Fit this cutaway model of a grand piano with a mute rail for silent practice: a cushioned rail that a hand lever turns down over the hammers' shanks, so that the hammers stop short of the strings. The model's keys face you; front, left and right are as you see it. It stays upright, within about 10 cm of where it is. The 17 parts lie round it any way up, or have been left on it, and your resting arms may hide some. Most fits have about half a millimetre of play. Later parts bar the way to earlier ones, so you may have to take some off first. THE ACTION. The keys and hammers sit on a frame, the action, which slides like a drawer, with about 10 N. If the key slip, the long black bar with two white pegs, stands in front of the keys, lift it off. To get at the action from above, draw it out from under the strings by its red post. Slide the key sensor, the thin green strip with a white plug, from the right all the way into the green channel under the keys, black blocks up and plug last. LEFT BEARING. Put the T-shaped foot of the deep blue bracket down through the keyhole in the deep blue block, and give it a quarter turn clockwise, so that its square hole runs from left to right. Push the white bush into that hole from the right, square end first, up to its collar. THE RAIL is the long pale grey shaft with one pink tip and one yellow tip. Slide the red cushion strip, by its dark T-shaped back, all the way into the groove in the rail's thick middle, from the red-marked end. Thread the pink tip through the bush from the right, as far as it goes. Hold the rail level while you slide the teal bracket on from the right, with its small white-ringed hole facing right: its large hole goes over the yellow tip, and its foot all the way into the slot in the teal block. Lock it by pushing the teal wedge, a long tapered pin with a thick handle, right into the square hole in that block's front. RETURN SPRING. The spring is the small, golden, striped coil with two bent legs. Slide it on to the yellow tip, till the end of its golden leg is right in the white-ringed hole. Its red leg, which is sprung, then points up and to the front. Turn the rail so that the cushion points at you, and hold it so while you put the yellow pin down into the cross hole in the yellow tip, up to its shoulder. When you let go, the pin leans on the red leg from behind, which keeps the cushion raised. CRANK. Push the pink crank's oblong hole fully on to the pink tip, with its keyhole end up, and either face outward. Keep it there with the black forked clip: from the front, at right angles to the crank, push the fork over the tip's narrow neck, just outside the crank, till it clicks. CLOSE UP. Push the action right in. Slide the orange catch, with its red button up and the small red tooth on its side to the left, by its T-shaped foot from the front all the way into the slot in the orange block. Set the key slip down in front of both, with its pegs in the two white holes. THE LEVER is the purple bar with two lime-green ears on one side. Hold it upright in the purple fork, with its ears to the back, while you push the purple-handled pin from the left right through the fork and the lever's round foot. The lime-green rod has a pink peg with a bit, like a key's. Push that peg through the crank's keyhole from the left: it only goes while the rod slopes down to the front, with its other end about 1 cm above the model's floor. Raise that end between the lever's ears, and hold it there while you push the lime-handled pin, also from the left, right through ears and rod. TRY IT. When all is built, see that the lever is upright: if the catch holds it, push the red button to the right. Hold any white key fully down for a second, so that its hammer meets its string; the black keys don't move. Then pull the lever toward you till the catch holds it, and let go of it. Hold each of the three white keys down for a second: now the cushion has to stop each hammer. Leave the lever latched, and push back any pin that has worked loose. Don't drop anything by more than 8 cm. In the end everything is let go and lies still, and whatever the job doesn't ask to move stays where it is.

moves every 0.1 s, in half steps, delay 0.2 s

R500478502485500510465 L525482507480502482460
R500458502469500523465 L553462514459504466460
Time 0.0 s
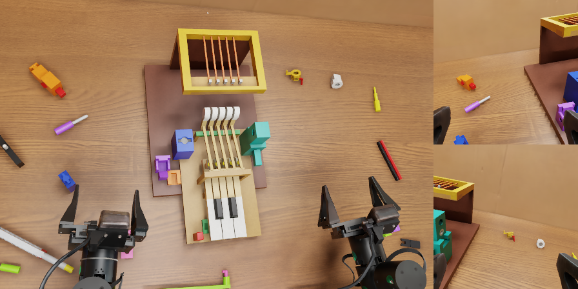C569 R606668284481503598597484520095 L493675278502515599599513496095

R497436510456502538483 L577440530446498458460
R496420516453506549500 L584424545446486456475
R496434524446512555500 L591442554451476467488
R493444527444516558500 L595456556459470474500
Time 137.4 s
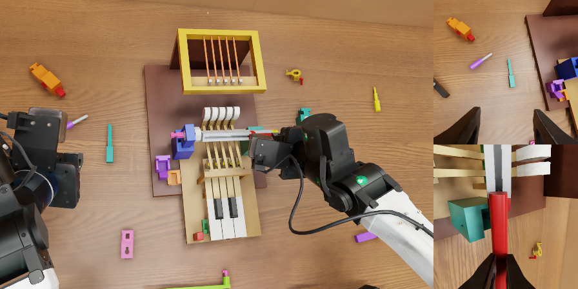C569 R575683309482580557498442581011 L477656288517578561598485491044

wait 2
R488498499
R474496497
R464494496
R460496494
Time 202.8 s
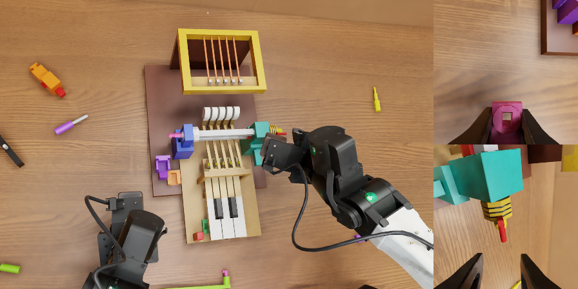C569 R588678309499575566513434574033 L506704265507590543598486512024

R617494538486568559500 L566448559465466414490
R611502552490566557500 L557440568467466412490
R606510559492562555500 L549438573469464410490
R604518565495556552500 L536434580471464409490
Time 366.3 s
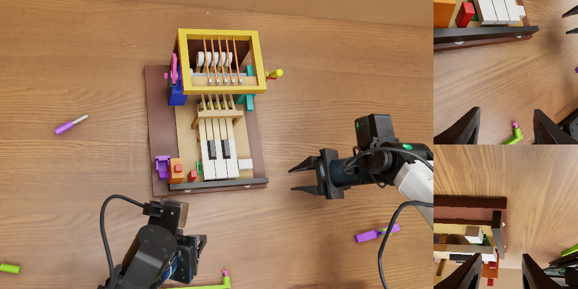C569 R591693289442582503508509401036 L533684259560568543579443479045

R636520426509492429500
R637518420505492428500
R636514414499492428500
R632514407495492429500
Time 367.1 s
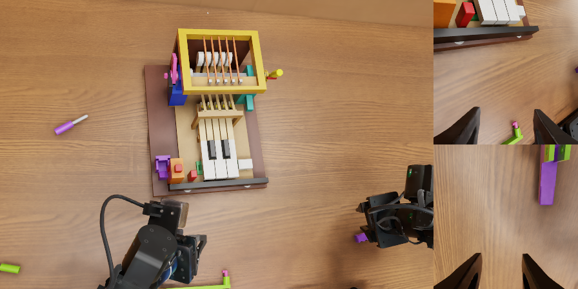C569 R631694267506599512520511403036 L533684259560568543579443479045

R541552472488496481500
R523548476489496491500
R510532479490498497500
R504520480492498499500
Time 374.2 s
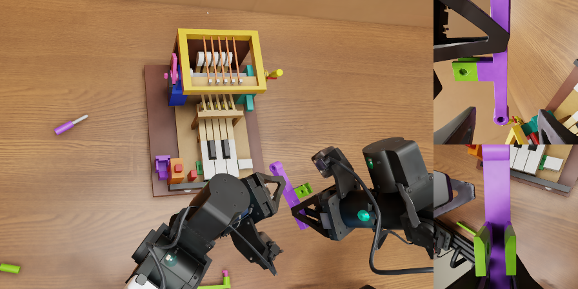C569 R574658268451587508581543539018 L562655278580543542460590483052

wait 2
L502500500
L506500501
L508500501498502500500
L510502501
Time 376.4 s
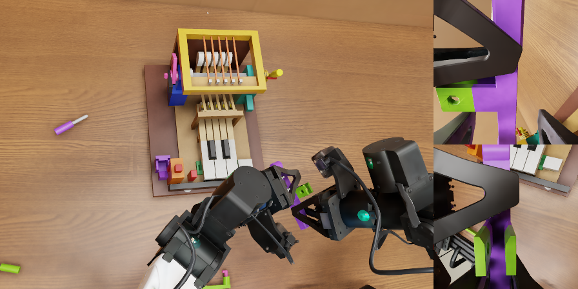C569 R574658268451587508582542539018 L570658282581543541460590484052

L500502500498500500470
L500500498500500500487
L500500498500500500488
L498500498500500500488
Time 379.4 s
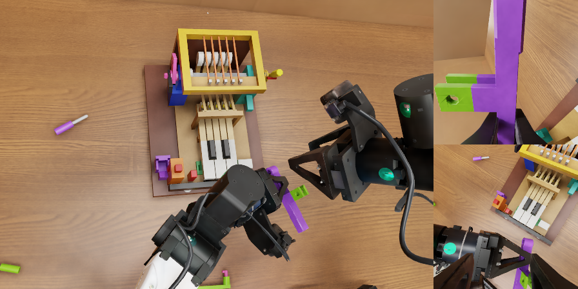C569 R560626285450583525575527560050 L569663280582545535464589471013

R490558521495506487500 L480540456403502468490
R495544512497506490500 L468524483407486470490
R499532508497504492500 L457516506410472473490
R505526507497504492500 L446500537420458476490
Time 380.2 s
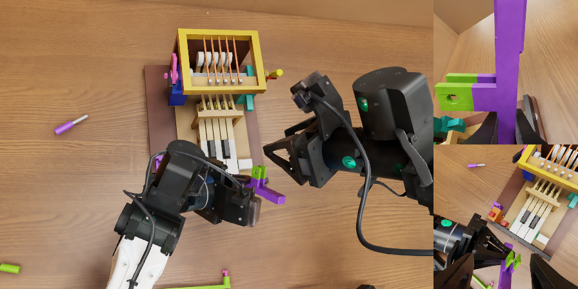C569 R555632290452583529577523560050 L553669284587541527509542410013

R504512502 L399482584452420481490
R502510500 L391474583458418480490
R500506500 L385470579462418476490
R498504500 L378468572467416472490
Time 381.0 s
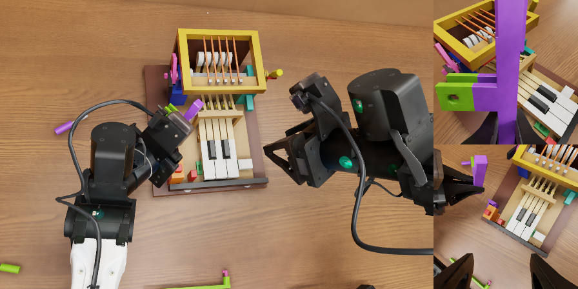C569 R556633290455584529578521558050 L520667305556548568578497437013

L396444535496424463490
L480444522512468481490
L553448514524508499490
L605466495529538513490
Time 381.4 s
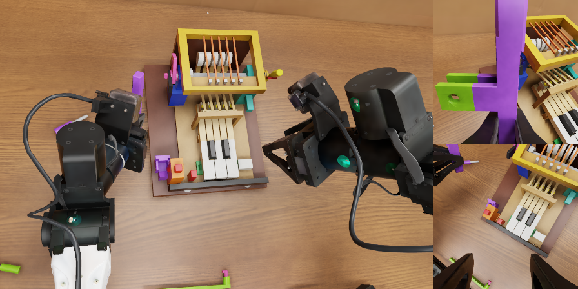C569 R556634291455585529578521558050 L504663311534546582594480472013

L627486477528552523490
L629498461531558527490
L632504451533562530490
L629502441537562528490
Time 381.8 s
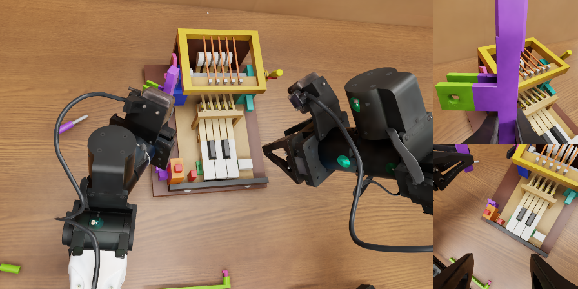C569 R556634291455585529578521558050 L519655311546534582588489454013

L628502433539562528490
L610504431536556524490
L591506433534550522490
L555508455525532515490
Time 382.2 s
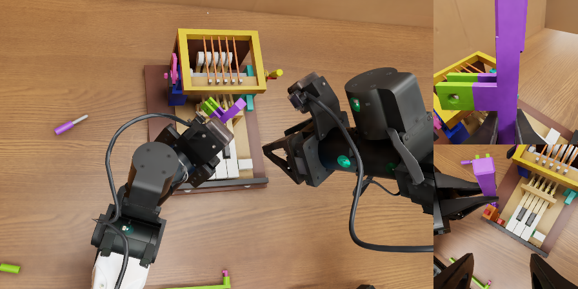C569 R556634291455585529578521558050 L541653302567525569569510429013

L527510475515520510490
L509510487507510507490
L505510490504506504490
L505510492502506504490
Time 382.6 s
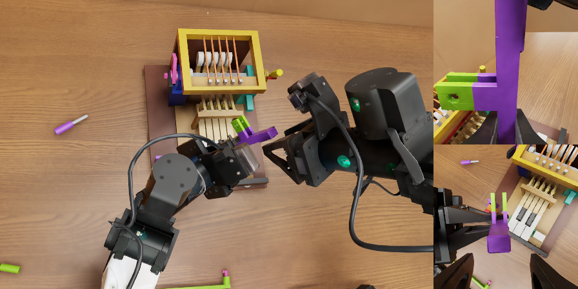C569 R556634291455585529578521558050 L549652297576522561556523421013

L505510492
L505510492
L503510494
L502506496
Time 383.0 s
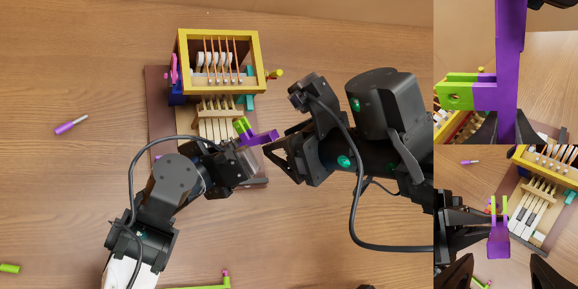C569 R556634291455585529578521558050 L549653296577522560555525420013

hold
hold
hold
hold
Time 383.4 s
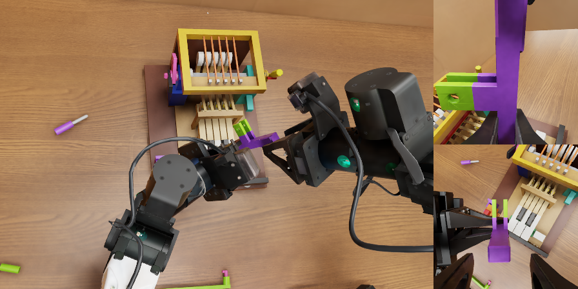C569 R556634291455585529578521558050 L550654295578523559554525419013

R498502500502500502508
R498504502502500504508
R498508502
R498504500503502506500
R492506499503500506500
R492508497503500506500
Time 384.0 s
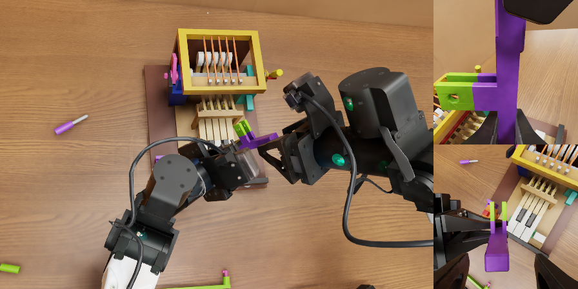C569 R555636292455585529578521558057 L550654295578523559554525419013

R494500495
R495498493
R493496493
R493498493
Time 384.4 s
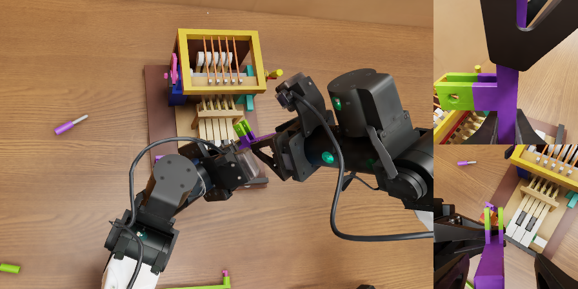C569 R554640293455584529579522558057 L550654295578523559554525419013

R491500493
R491500493
R491500493
R493498493
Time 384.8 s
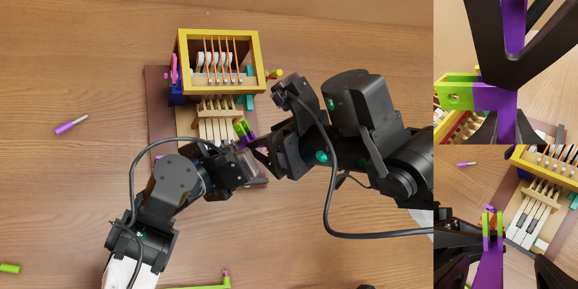C569 R552642294454584530578522558057 L550654295578523559554525419013

R495494491
R497490492
R499488492
R499488492
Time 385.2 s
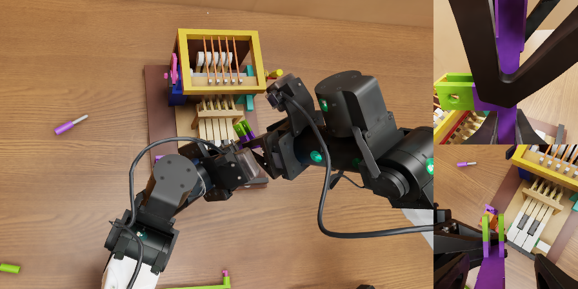C569 R552644295454584529578523558057 L550654295578523559554525419013

R499488492
R499488492
R499488492
R499490494
R500494496
hold
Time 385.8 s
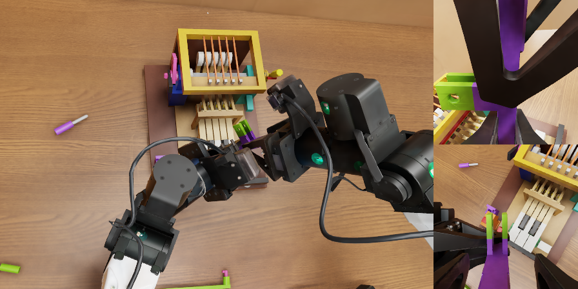C569 R551642294453583530578523558057 L550654295578523559554525419013

hold
hold
hold
R500500500500500500460
R500500500500500500460
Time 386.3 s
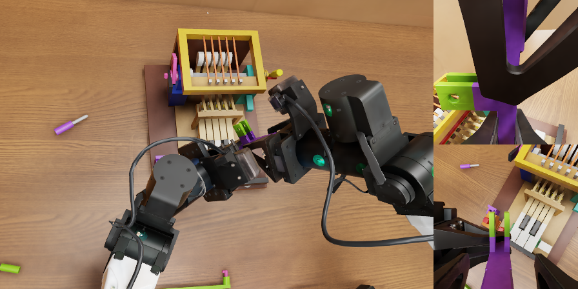C569 R551642293453583531578523558057 L550654295578523559554525419013

R500500500500500500463
R500500500500500500481
R500500502500500500482
R500500502500500500482
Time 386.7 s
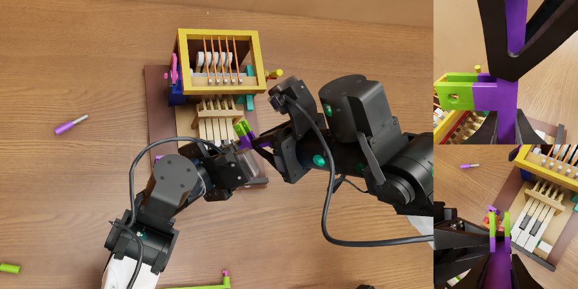C569 R551642293453583530578523558018 L550654295578523559554525419013

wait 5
L500500500500500500533
L500500502500500500533
L500500502500500500522
hold
hold
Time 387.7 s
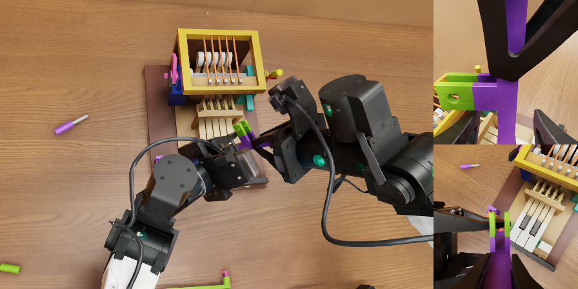C569 R551642293453583530578523558018 L550654295578523559554525419045

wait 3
L472494481
L444486462
L411492489497492512500
L395512523494488523500
L395536557489486531500
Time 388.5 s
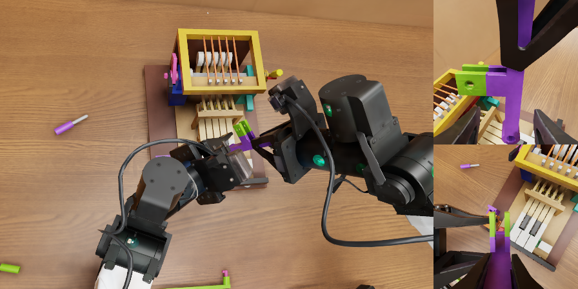C569 R551642293453583530578523558018 L544652294576525560555523420045

L402532570493486533500
L402540568492490535500
L399546566490490535500
R469506493490510495490 L391548561488492535500
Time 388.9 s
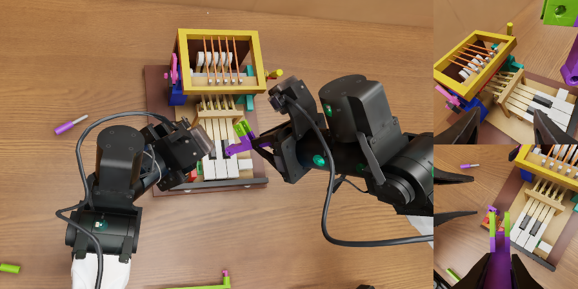C569 R551642293453583530578523558018 L526659302564543564561522424045

R437512485483520492490 L388550555486494535500
R411534471477530486490 L380552548485496533500
R408552460474540481490 L377556540483496530500
R414562455478548478490 L377558527481498526500
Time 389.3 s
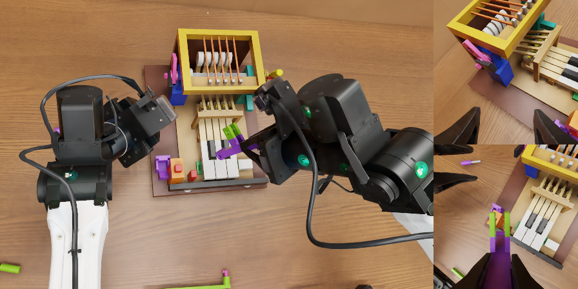C569 R545644291457586527580523555018 L509668312551561560563521425045

R418564455484552476490 L375560519481502524500
R421570470495552475490 L375562507480504520500
R423576486500550476490 L375564499478506518500
R433582521506546479490 L377566487476508514500
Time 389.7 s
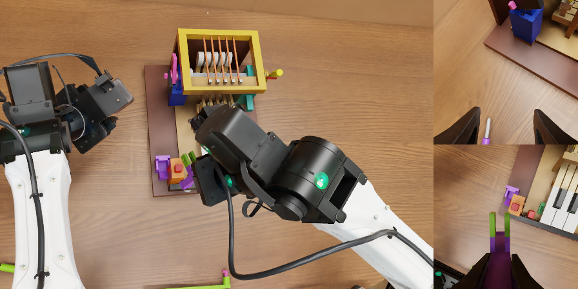C569 R528655281474594520591517538018 L488678316542575551564516425045

R446584551508540481490 L379566481477510510500
R465578567510532485490 L388572472479510506500
R479574570509526489490 L399580469482512502500
R502556559509518491490 L442578480488510501500
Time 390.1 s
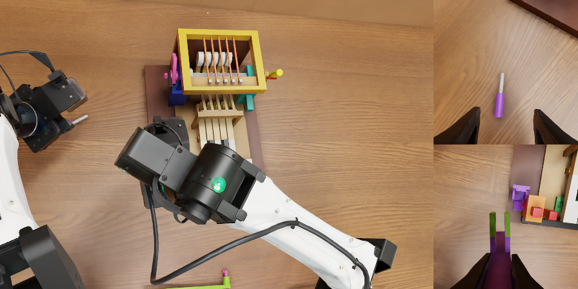C569 R514672284490597523598505519018 L465690314538585537563505423045

R521540552509514493490 L478574496494510501500
R532522542507510495490 L508556503498508500500
R542518524503506492490 L520548502498506498500
R533498515504504496490 L523538492494504495500
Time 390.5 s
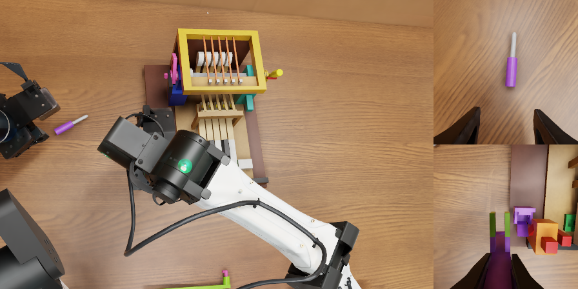C569 R513682292495597526599502512018 L457700314538587532561502421045

R523478508506502499490 L522534482490504495500
R517466506508500501490 L518528482492502495500
R517468506506500501490 L516526482492502495500
R517472506506500499490 L516524482492502495500
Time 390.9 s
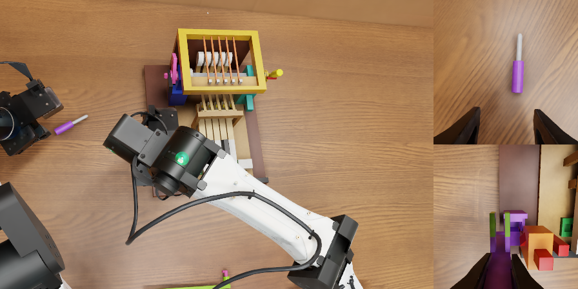C569 R515685293497597525599501511018 L458702315538587532560504420045

R517474506506500499490 L516522482492502495500
R515476506 L513518487494502495500
R513484507 L509512491
R508496505 L505506494
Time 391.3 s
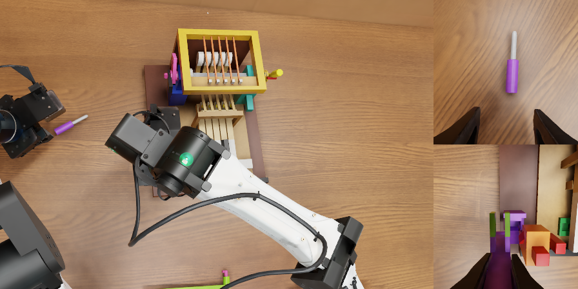C569 R516682293496596527599501510018 L459704313539587530560501420045

R502504500 L502502498
R500506496
R498504496
R498504496
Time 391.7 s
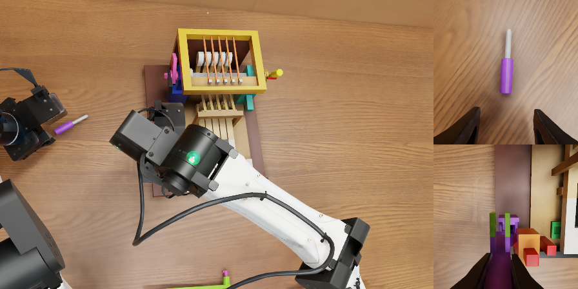C569 R517681294496596528599501510018 L459705313539587529560500420045

R498502498
R498502498
hold
R498502498
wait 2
L506508505
L509518509
L513526511500502500500
L517530510
L515530508498502498500
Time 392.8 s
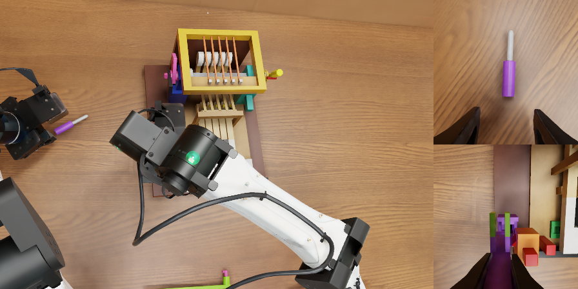C569 R517681294497596528599500510018 L460707314540587530559501419045

L515530508
L515530510
L517530510496500498500
L512520505
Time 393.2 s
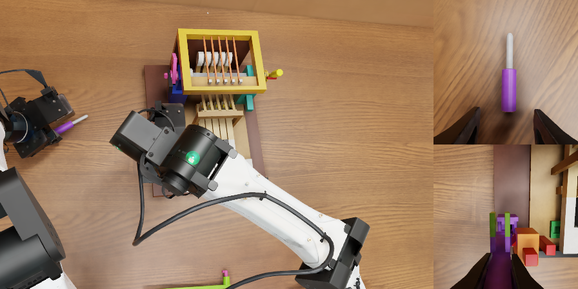C569 R517681294497596528599500510018 L462712316540587529557501418045

L506510503
L500500504
L497496506
L497496506
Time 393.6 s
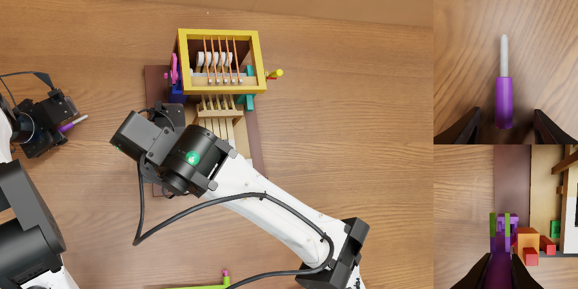C569 R517681294497596528599500510018 L464715316542587527555499417045

L497496506
L497496506
L498496504
L500496504
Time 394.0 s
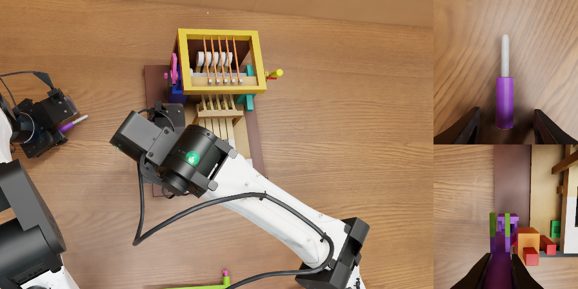C569 R517681294497596528599500510018 L464715316542587527556498418045

L500496504
L500496502
L500496502
L498496502
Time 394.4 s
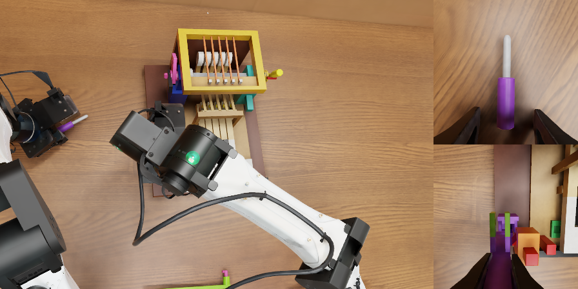C569 R517681294497596528599500510018 L464715316541587527557498418045

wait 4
L498498502502500502460
L498498502502500502460
L500498500502500502480
L500498498500500500488
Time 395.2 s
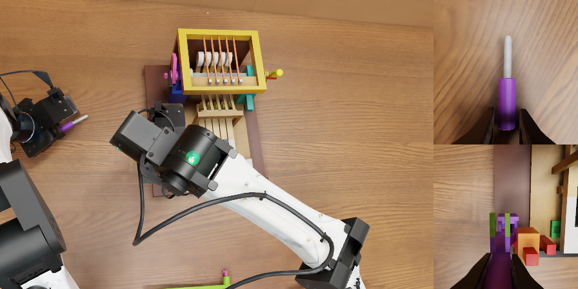C569 R517681294497596528599500510018 L464715317541587528557499418013

L500498498500500500488
L500498498500500500488
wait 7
L498452504508502503490
L497404510515504506490
L510374499529512509490
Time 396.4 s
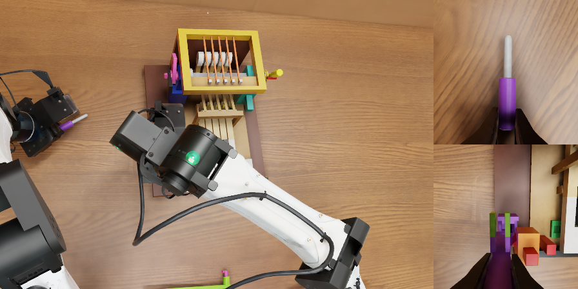C569 R517681294497596528599500510018 L464714317541587528557500418013

L523370488539522512490
L544390466547532513490
L557414454551540513490
L561480450554546518490
